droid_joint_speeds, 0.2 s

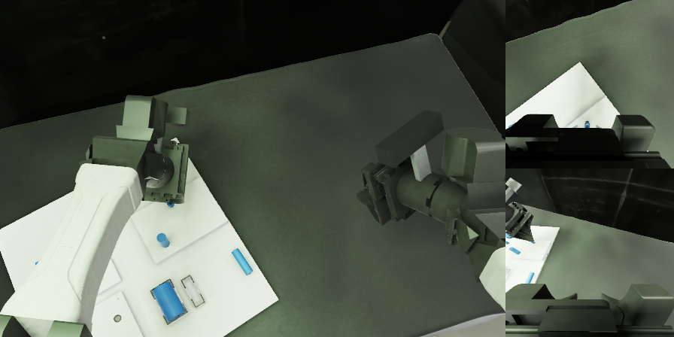R joints -13 73 49 -21 -25 -23, 331 -268 134, 72 27 -64, 35 -94 0, 48. L joints -23 129 110 -49 1 0, 448 62 58, 33 -15 -93, -39 -92 1, 35. Camera 140 -7 754, 41 -12 -90, -29 -96 0

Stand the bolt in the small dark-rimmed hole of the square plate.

[0.00, 0.00, 0.00, 0.00, 0.00, 0.00, 0.36, -0.01, 0.01, -0.06, 0.09, -0.03, -0.01, 0.52]
